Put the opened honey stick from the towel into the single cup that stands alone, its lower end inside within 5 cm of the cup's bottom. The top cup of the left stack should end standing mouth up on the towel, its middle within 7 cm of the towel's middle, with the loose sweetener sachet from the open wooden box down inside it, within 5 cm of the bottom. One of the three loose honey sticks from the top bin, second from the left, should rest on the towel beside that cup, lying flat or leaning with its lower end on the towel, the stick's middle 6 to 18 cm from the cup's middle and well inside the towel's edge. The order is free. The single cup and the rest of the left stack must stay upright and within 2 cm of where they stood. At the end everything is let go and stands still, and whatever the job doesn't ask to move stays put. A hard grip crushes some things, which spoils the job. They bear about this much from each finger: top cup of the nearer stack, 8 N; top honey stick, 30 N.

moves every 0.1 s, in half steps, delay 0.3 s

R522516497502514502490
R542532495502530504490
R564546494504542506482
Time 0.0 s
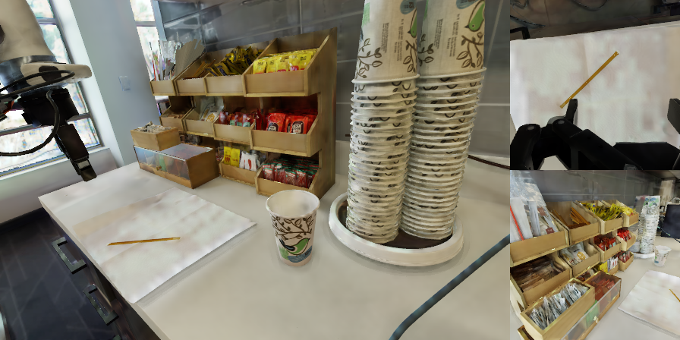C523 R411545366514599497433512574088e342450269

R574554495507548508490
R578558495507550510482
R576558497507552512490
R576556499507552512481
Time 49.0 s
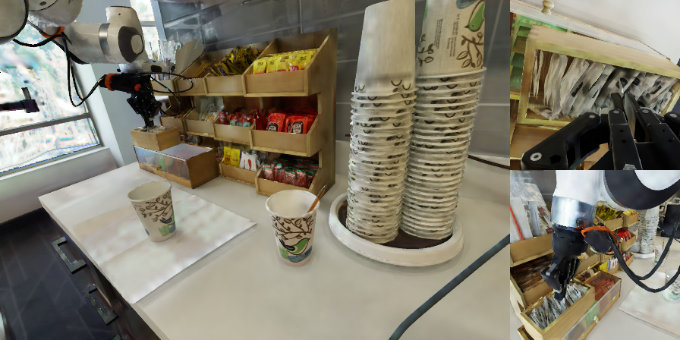C523 R401541475487596524409479536010e406464340

hold
hold
hold
hold
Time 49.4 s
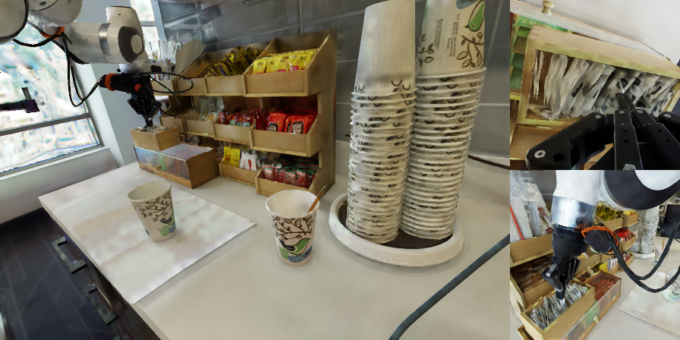C523 R401541475487596523409479536001e406464339

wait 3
R500494498
R500490500
R502486500
R502480500
R502482500
R500484500
R496488498
R496490498
R494490498
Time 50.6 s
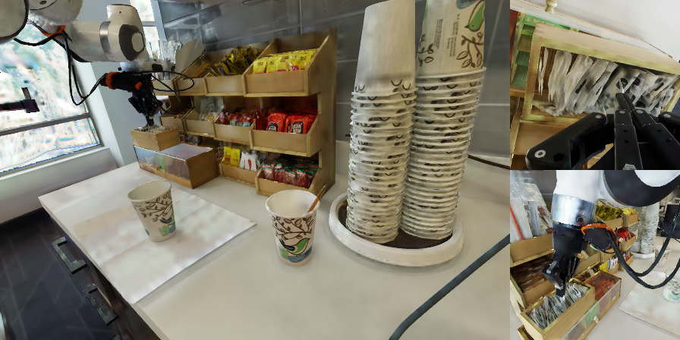C523 R402540475487596523409479537001e406464339

R494490498
R494490498
R496492498
R498496498
hold
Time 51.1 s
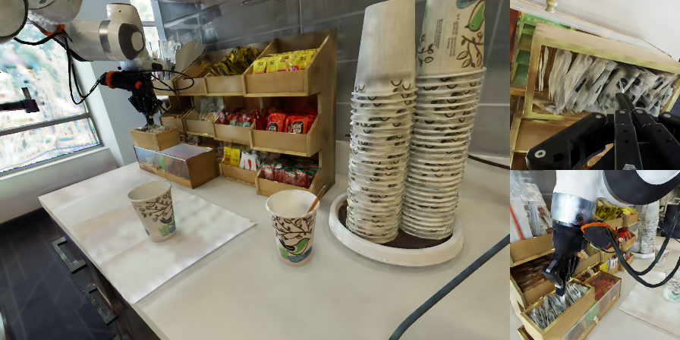C523 R402539475487596523409479537000e406464339

hold
hold
R504478502
R510454503
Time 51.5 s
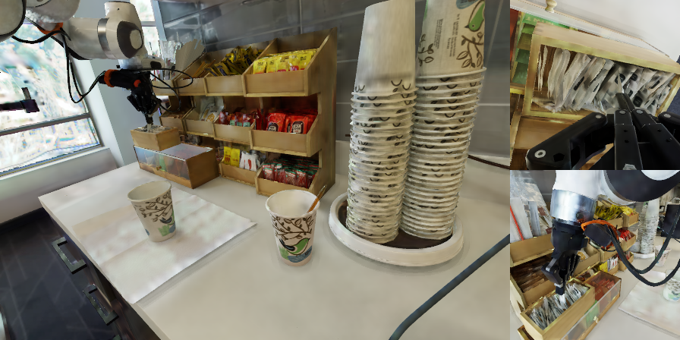C523 R401538475488596523409480536000e406464339

R516432501
R520422497
R522442467498504498499
R524466438496506498499
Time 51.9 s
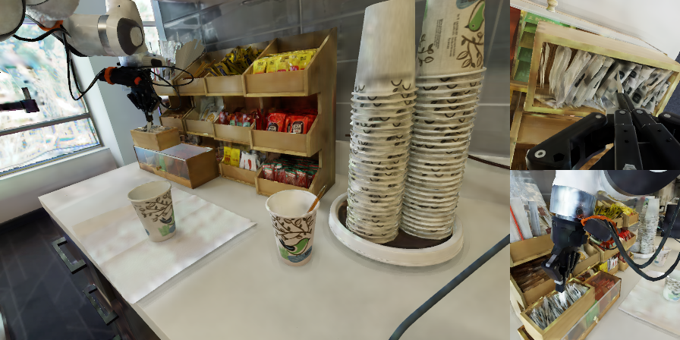C523 R402535474487596523409479536000e406463339

R525488418494506496499
R526504402494508496499
R525510394494508494499
R525512390493510492499
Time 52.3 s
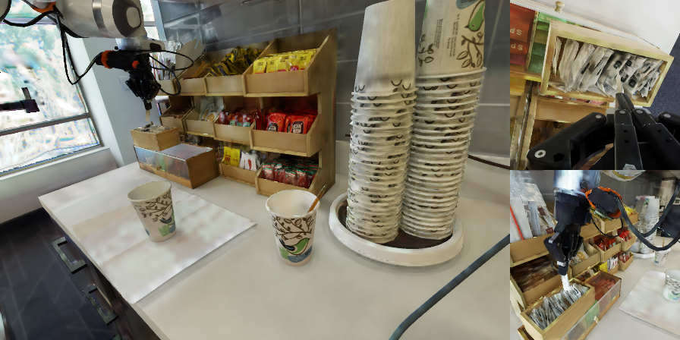C523 R405525471486596523410478537000e404460335

R527514392495510490499
R527514394495510488499
R531514394495510488499e370440436
R533516396497512486499e350448448
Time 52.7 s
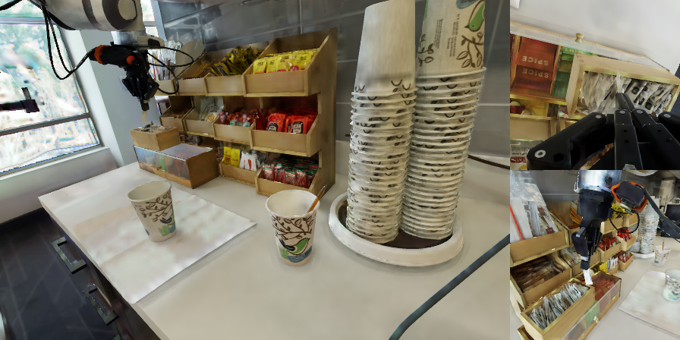C523 R408525457485597519411478541000e400453325

R539514395497512484499
R545508395499514482499
R547504397499514482499
R547506397497512484499e354490471
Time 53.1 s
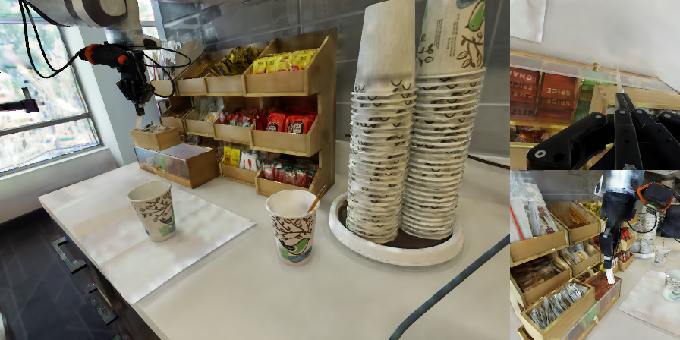C523 R410526442484598515413479544000e388446317

R547510395497512484499e366496477
R547514391493512486499
R545518391491512487499
R543516393493512488499
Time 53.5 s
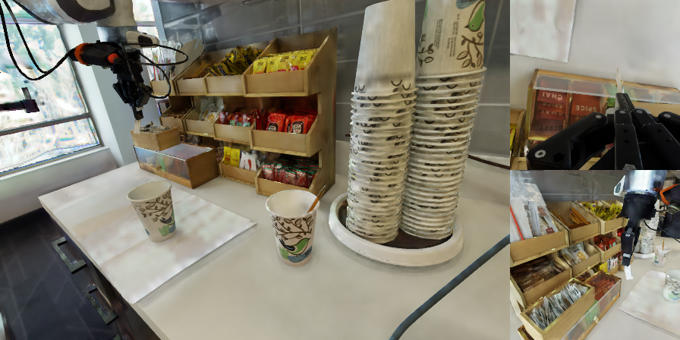C523 R416527427489598514414483549000e369442312

R545514395493512490499
R545514395493510490499
R545514397493510492499
R544516399493510492499
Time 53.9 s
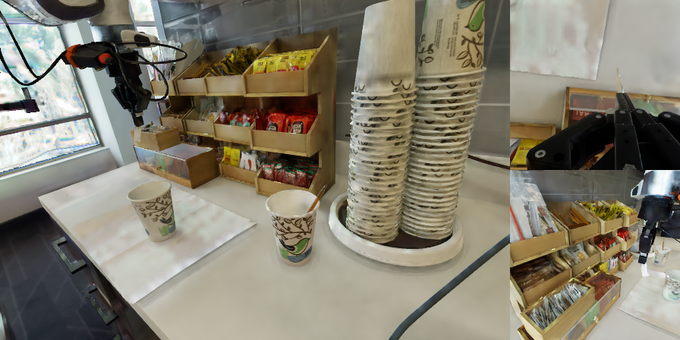C523 R422529412493599510416488554000e357443309

R544518401494510494499
R542518401494510494499
R544520403494510494499
R546520403493510492499
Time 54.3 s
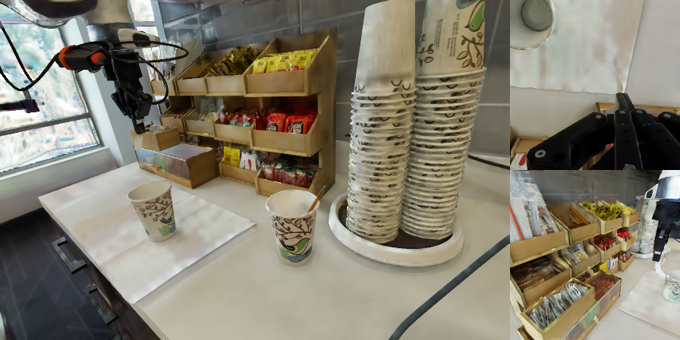C523 R427531400495600507418492557000e351444307

R546520407493510492499
R535514428495508492499
R534512438495506492499
R531512446493504492499e491502491
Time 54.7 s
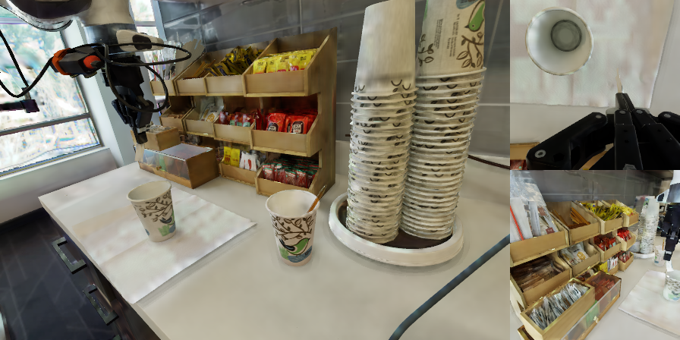C523 R433534385496600504421494562000e346444306

R533510450493504492499
R533510452493504492499
R529510458495502492499
R528510464495502492499
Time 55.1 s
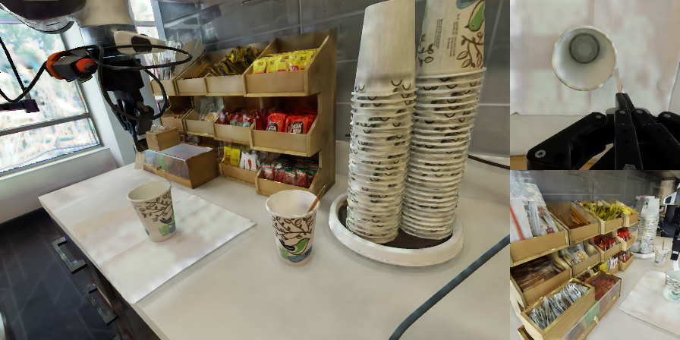C523 R436536379496600503423495564000e344445305

R526508466495502492499
R528508468493502490499
R528508468493500490499
R530508470495500490499
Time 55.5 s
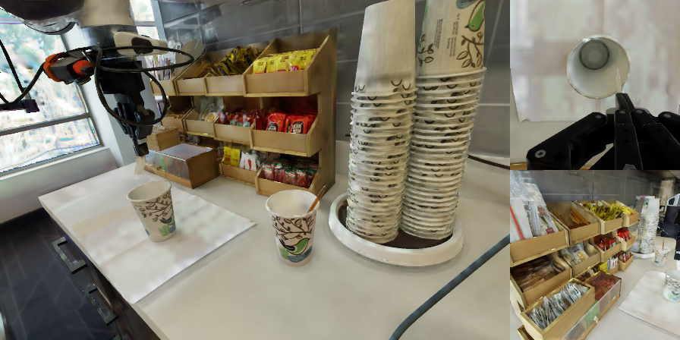C523 R438537374496600503424495565000e344445305

R526506474495500490499
R527504480495500490499
R525504484495500490499
R523504486497500492499
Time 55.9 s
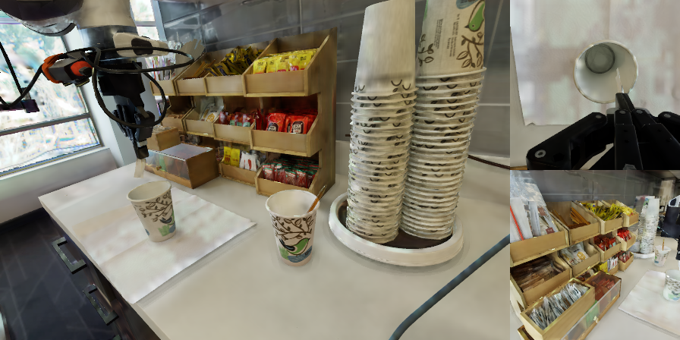C523 R439537372496600502425496566000e344445305

R523504486497500492499
R523504486497500492499
R519504489497500492499
R512502493
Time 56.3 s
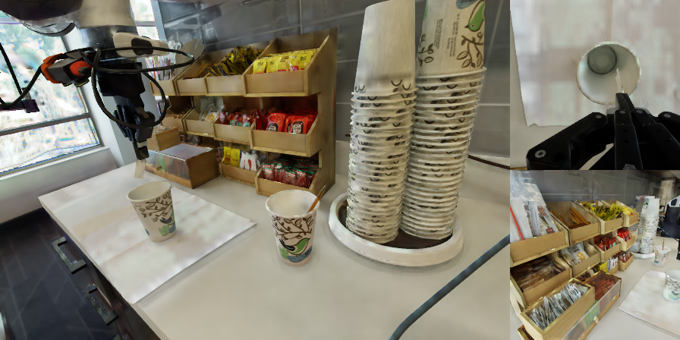C523 R439537371497600501425497566000e344445305

R506502498
hold
hold
hold
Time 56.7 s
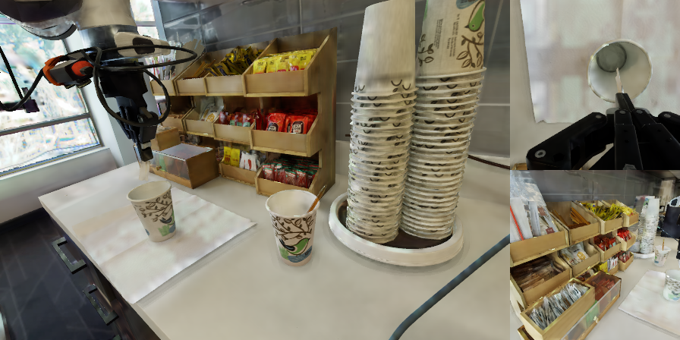C523 R442538369500600500424500565000e344445305

hold
R492524503
R488548503
R484570505
R479584509
R481582513
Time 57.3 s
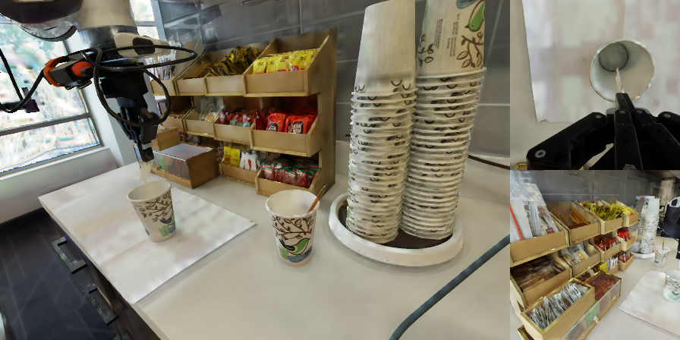C523 R442540369501600500424500566000e344445305

R485578515
R489554517502504506499
R491546519502504506499
R491542521504504506499
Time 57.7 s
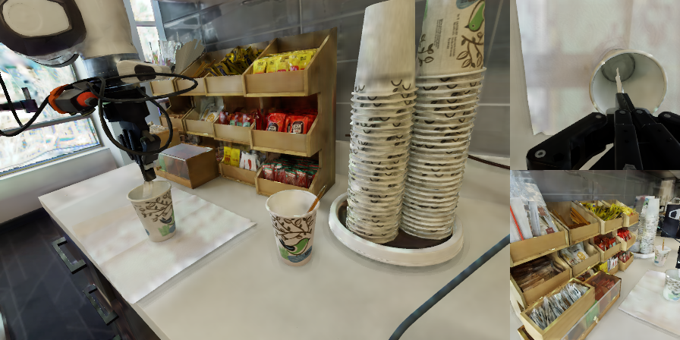C523 R441551367502600498424503565000e345445305

R493540518504504504499
R493532516502504504499
R493530516502504504499
R495526516
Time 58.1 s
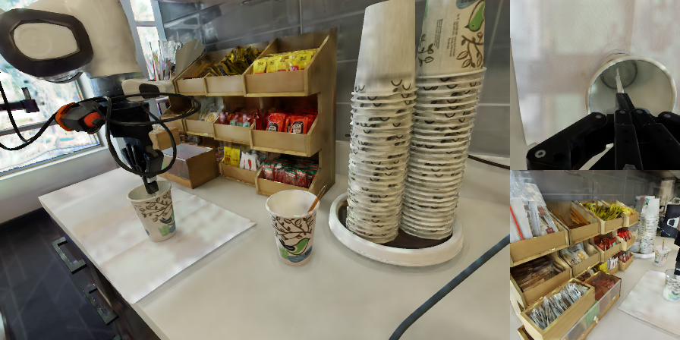C523 R440556368501600499424502565000e348444306

R497526514
R497528512
R497528512
R497528512
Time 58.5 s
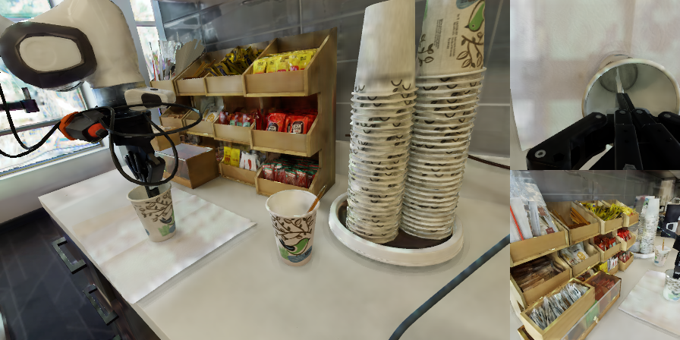C523 R440559368501600499424502565000e350444306

R497522512502504504514
R497516512502504504509
R497510512502504504506
R497508512
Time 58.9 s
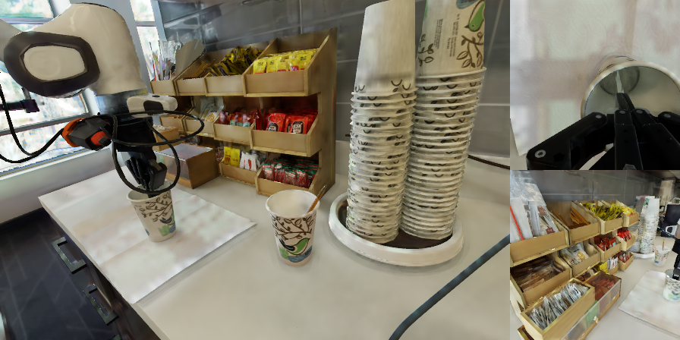C523 R440562368501600499424501565002e352443307

R497506512
R497506512
R497502510
R499500510
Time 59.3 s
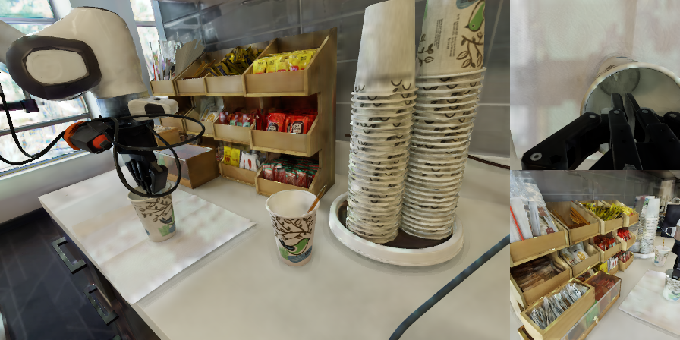C523 R440563368501600499424501565009e353443307

R501498508
R500496506
R500498504
hold
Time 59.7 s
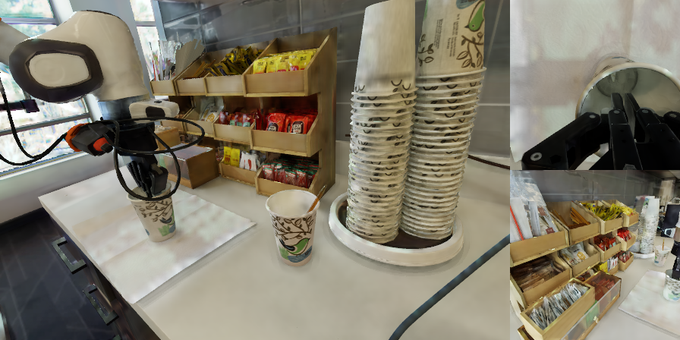C523 R439564369500600500425500566009e354443308

hold
hold
hold
hold
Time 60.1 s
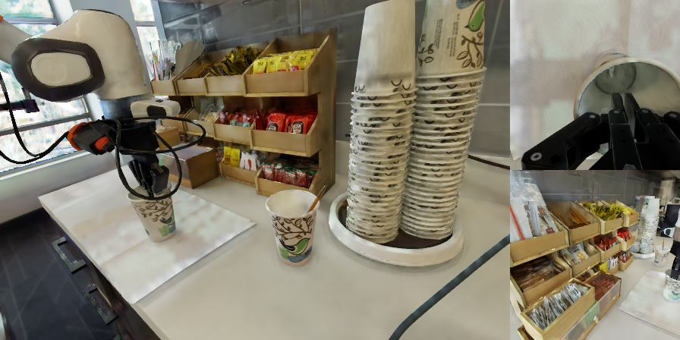C523 R440564370500600500425499566009e353443308

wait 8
R498462498
R498424498
R500388498
R502366496
R498360504501498492500
R495364514501498488500
R491376545502500476509
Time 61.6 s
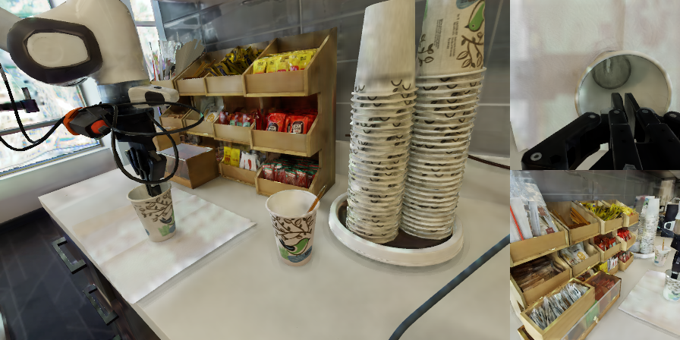C523 R440553370498600499426499567009e349444307

R492388567504504466509
R491402585503508456506
R492412595503508450500e442526498
R498416598502510444500e446528507
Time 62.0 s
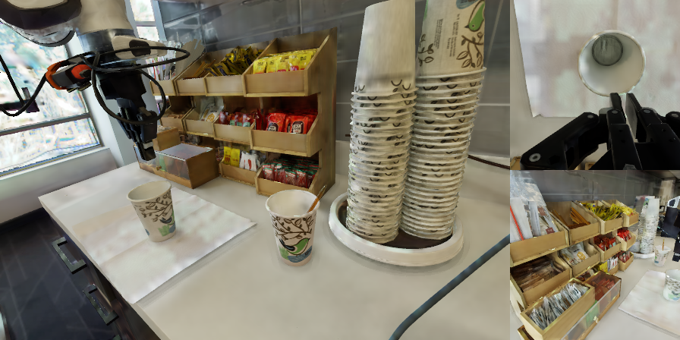C523 R440535376508600502426505567019e340447306

R504416600502510442500
R509416602504510442500
R515412601504510442500
R519410601504510442500
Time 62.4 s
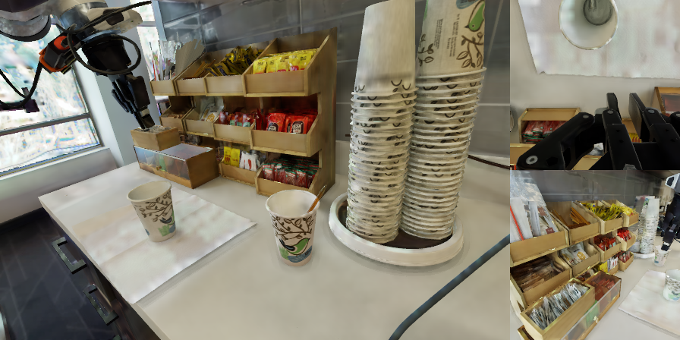C523 R438524390527596503430518569019e333450306

R521408601504510442500
R521406605504512442500
R523402609504512440500
R531410602505510446500
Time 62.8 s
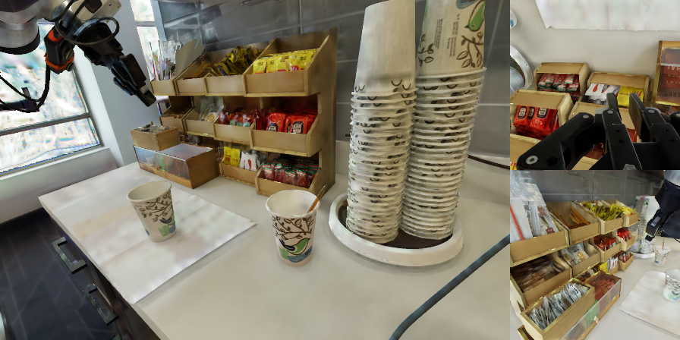C523 R437512408554584503441535573019e326456313

R536420594503508452500
R542426587503506458500
R550432585504506464500
R556434587504504466500
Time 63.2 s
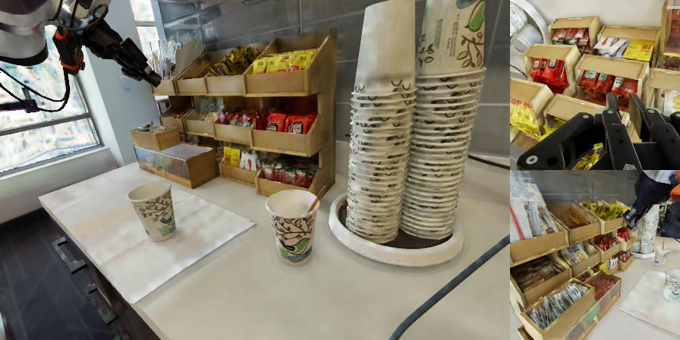C523 R438503424573569502454546576019e322463325

R558438588502504468500
R560440588502504470500
R558444590502504472500
R558444590502502472500
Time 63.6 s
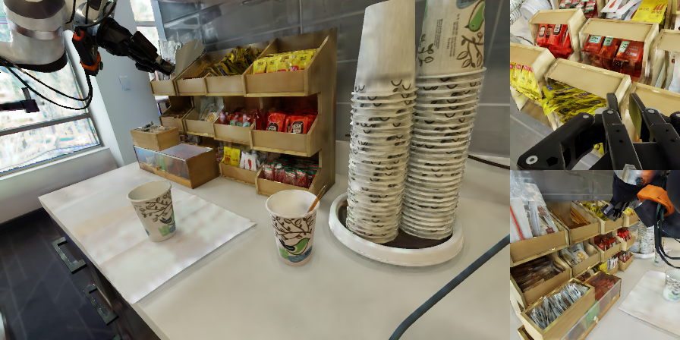C523 R445497436581559501463551578019e324469337

R556450593502502474500
R556454593502502476500
R550458585501502480500
R545464579501502484500
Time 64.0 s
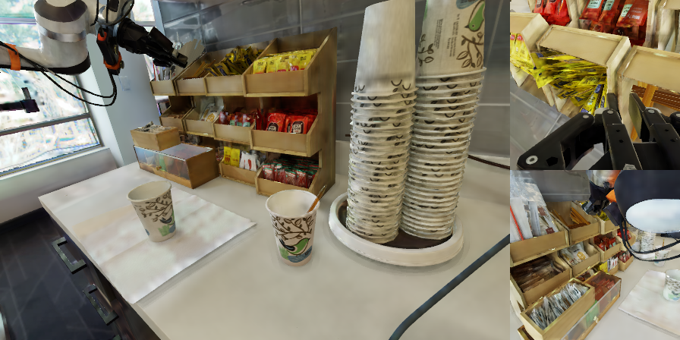C523 R454494448586551500469553579019e331474348

R539468572501502488500
R530470564501502490500
R519470549501500492500
R513472543501500492500
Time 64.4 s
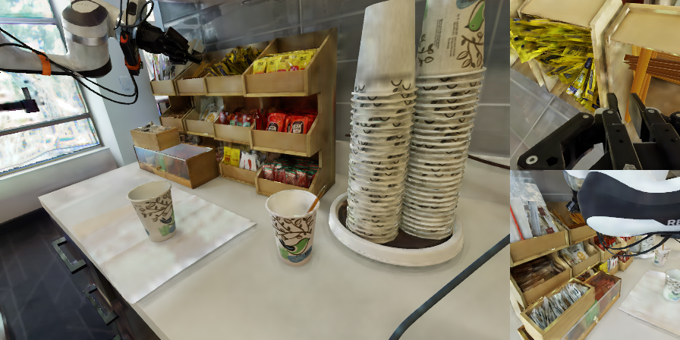C523 R461493457589546500472554579019e338478357

R508476538502500494500
R504478536
R504480534
R504480530
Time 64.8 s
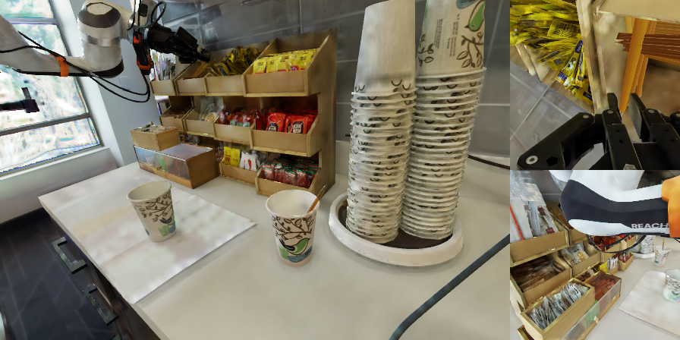C523 R466492463590544499473555579019e346481362

R504480528
R504480528
R502478528
R499478522
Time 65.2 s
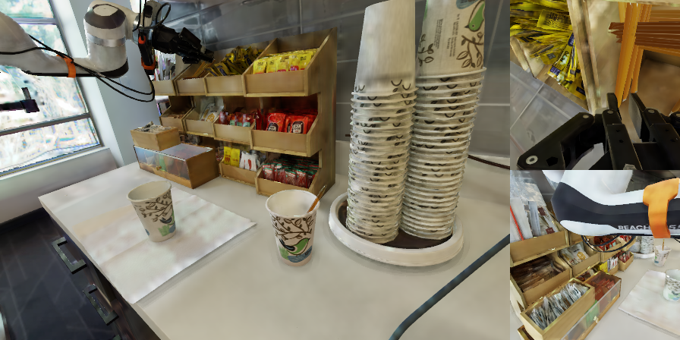C523 R468493467590544499474555579019e350483365

R495478518
R491478515
R489478513
R489478511
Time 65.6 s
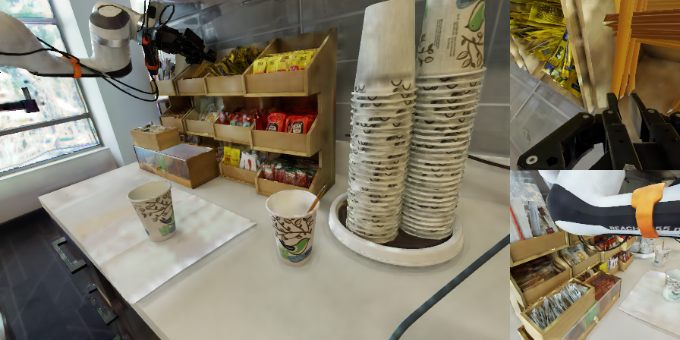C523 R470493469590544499474555579019e352484366

R491478511
R492482507
R496486504
R500490500
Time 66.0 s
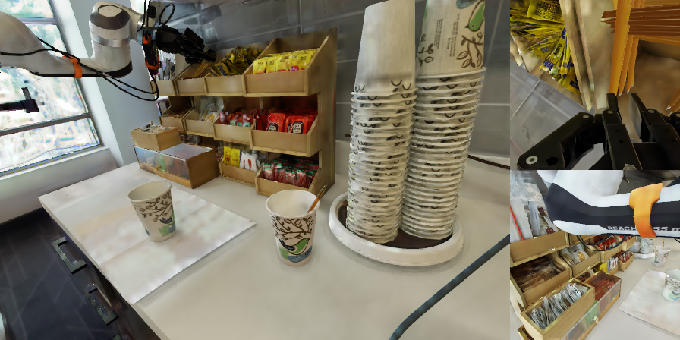C523 R469492470590544499474555579019e353485366

R502492498
R504496496
R502498496
hold
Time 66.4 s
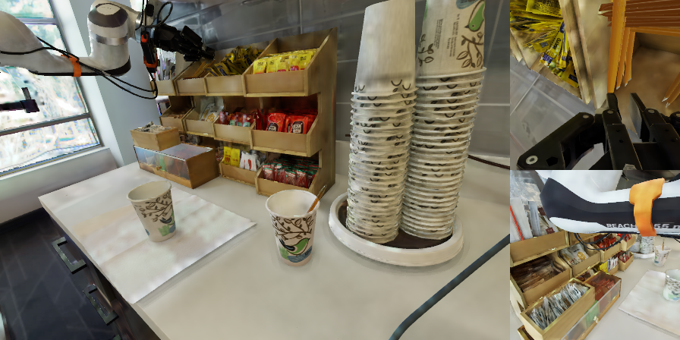C523 R468490471590543500474555579019e353485366

hold
hold
hold
hold
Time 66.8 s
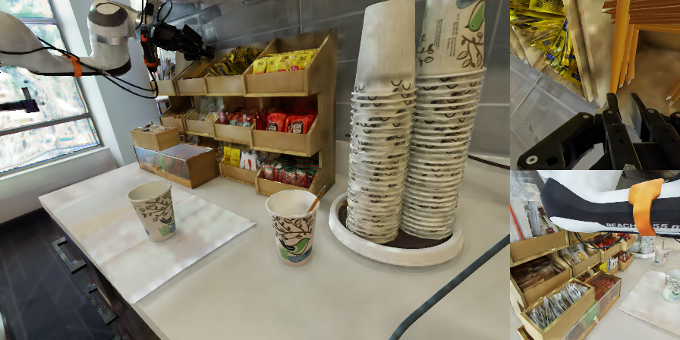C523 R468490470590543499475555579019e353485366

hold
R514508497
R526514496
R534518498500502500500
R538518500
R534516506
R529514510
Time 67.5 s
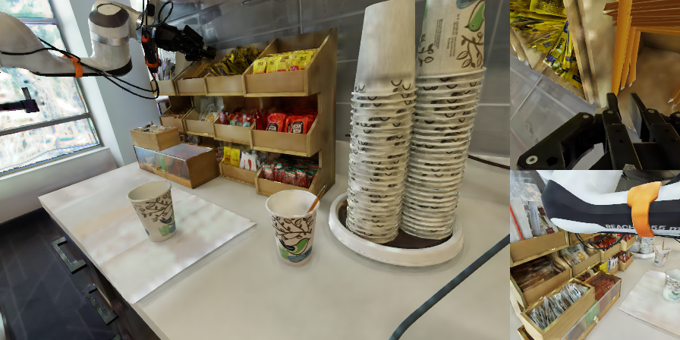C523 R470491470590543499475555580019e354485367

R519510515
R517508517
R517508519502494500500
R521508519502494500500
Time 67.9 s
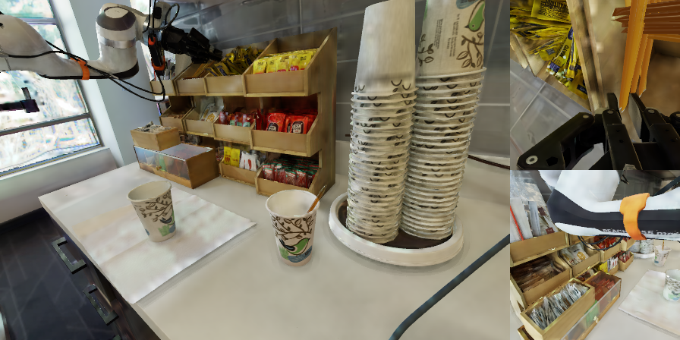C523 R474493468590542496477556580019e355487368

R519508519502494500500
R515508519502494500500
R509508519502494502500
R507508518502494502500
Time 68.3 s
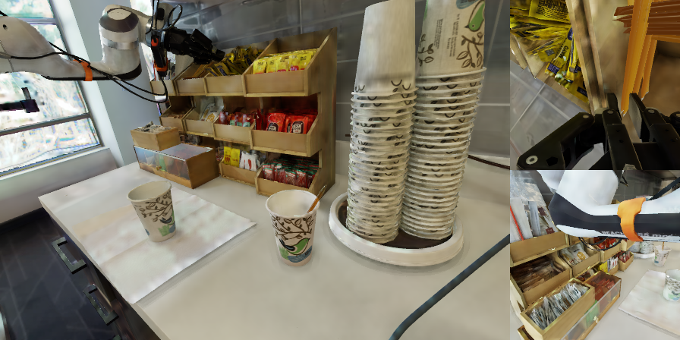C523 R476494467591542496478556580019e356487368

R507506518502494502500
R507506518
R507506516
R503502510
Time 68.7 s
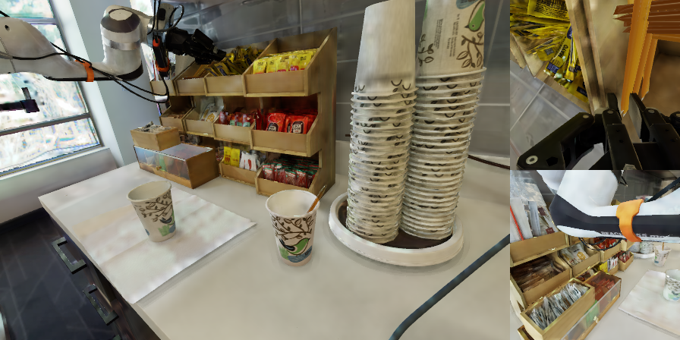C523 R477494468591542496478556580019e357488368

R500498506
R496496502
R496496500
R496498498
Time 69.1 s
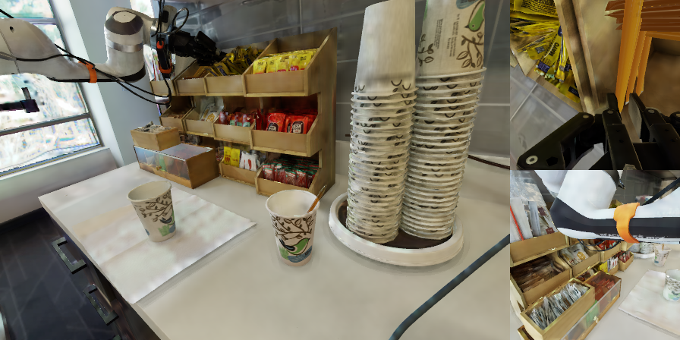C523 R478495470591542498476555580019e358488369

R498500496
R498500496
R500502496
R500502496
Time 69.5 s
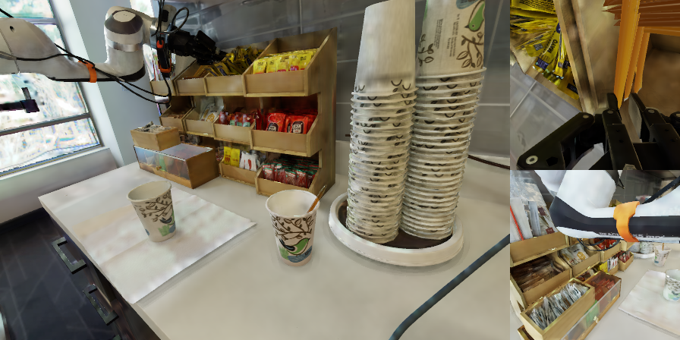C523 R478494470591542499475555580019e359488369

R500502496
R500502494
R502502494
R503502492
R501500492498502500483
R502500494498500500483
R500498496500500500487
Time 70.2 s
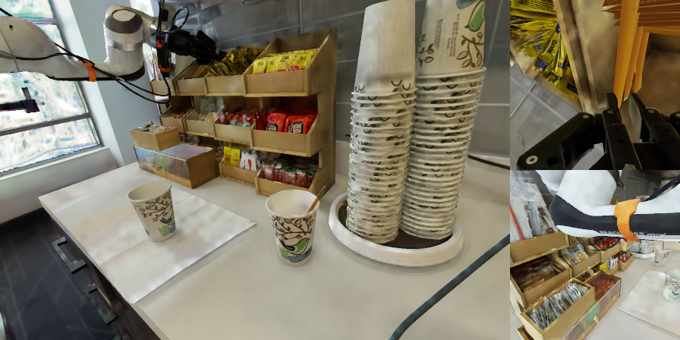C523 R478494470591542499475555580019e359487368

R500498494498500498495
R502500494
R502500494
R502500494
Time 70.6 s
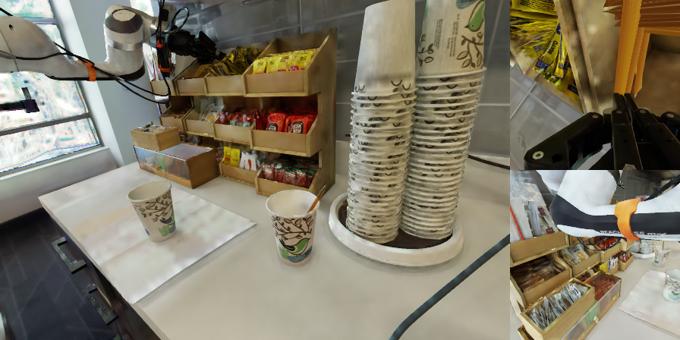C523 R478494470590543499475554580005e358487368

R502500494
R502500494
R502500494
R502500494
R502500496
R502500496
hold
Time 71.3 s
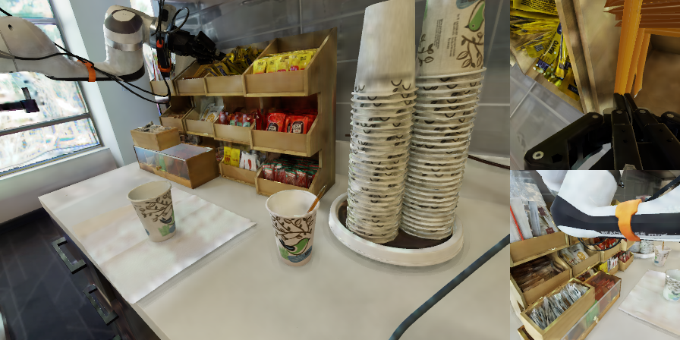C523 R478495470591542499475555580005e358487368

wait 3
R500498500
R498498502
R498496504
R496494506
R497490508
R495484510
R495480514
R493474518
R495462520
R493452520
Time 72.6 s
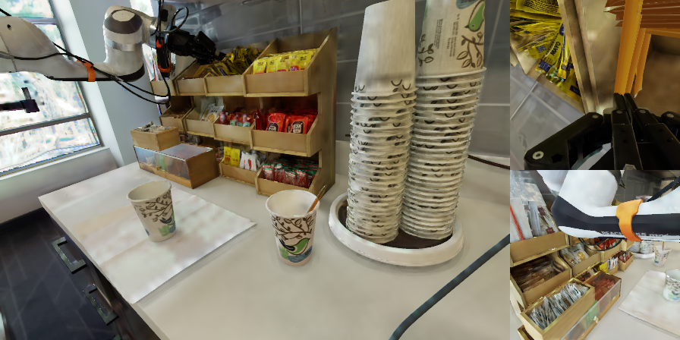C523 R478494469591542499475555580005e358487368

R493444522
R493440520
R491452521
R491466521
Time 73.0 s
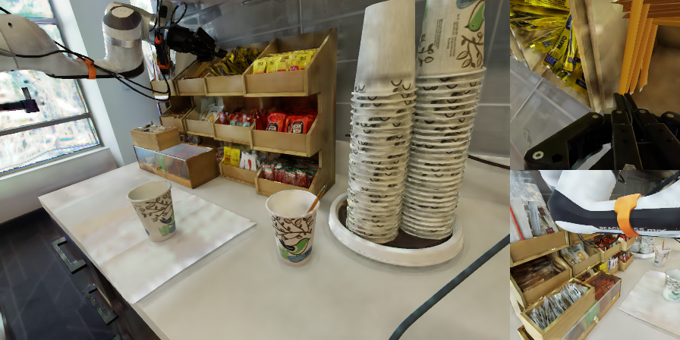C523 R478491469591542497477556579005e360487368

R491478521
R491484519
R491488519
R491488519
